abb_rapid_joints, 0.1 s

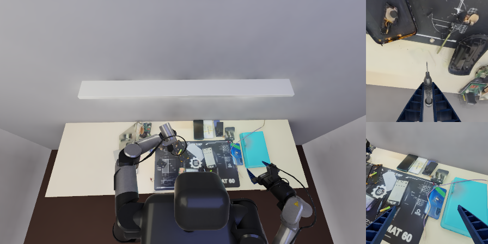R joints 35 -28 -55 -125 83 -73 38, 241 -409 269, 75 32 -58, 39 -92 0, 101. L joints -76 30 -86 -63 -120 -58 12, 517 121 73, 33 9 -94, -25 97 0, 11. Camera 61 28 1272, 42 -2 -91, -1 -100 2
T_ROB_R: MoveAbsJ [34.8,-27.5,-54.6,-125.4,82.8,-72.5,38.2], vmax, fine, tool0;
T_ROB_R: g_MoveTo 101.0;
T_ROB_L: MoveAbsJ [-75.8,29.6,-85.5,-63.5,-120.3,-58.3,12.0], vmax, fine, tool0;
T_ROB_L: g_MoveTo 11.1;

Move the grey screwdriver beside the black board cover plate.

T_ROB_L: MoveAbsJ [-75.8,29.7,-85.5,-63.2,-120.4,-58.3,12.1], vmax, fine, tool0;
T_ROB_L: g_MoveTo 0.0;
